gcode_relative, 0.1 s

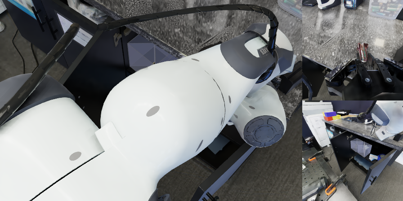R 823 -98 24, 73 34 -59, 42 -91 0, 25. Camera 292 -200 733, 36 30 -88, 64 -77 0

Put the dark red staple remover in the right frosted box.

G91 G1 X-12.2 Y6.6 Z3.7 A0.0 B-0.1 C-1.3 S0.3
